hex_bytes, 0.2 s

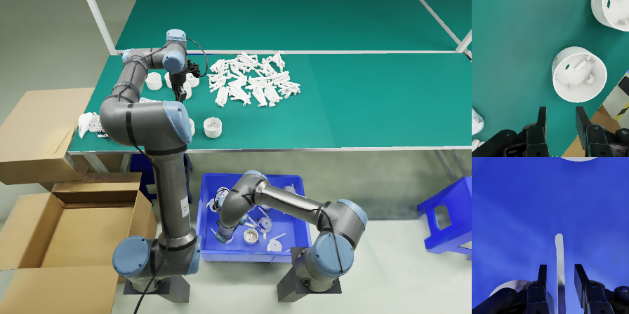R -54 1679 625, 1 100 0, 80 0 60, 28. L -265 858 916, -11 98 -14, 50 -7 -86, 30. Camera 1726, 1 82 57, 100 -1 0

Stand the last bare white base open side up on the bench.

7FA804657800800800AF7800800800800800800A72
